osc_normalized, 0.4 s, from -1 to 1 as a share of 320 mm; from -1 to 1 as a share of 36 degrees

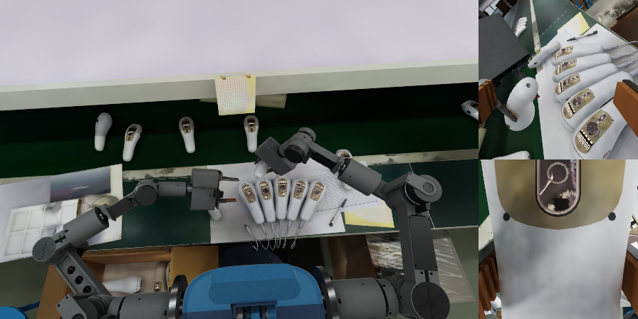R 479 -85 159, 11 40 -91, -58 -72 -38, 51. L 357 32 238, 5 -94 -34, -76 19 -63, 68. Camera 22 14 1124, 46 -1 -89, -6 -100 -2

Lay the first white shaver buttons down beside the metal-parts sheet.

[-0.046, 0.039, 0.041, 0.246, 0.107, -0.112, 0.73, 0.009, -0.001, 0.018, -0.028, 0.082, 0.039, -1.00]
